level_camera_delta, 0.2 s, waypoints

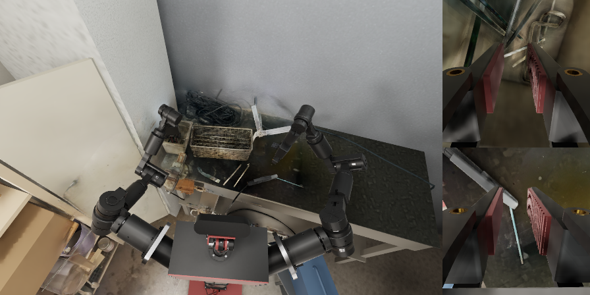R 317 1102 605, -3 99 13, 55 -9 83, 23. L -258 1231 800, -1 99 16, 100 0 6, 22. Camera 1314, 2 85 52, 100 -2 0

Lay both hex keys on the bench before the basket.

R500500500500500500501 L497491504508494501502
